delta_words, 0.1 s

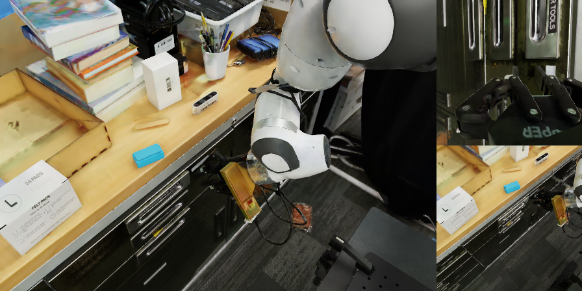R -44 720 558, -79 57 23, -45 -79 41, 27. Camera 935, 0 73 69, 100 0 0

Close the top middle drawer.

R left 13 up 16 away 16 tipaway 3 cw 1 tipleft 1 close 1
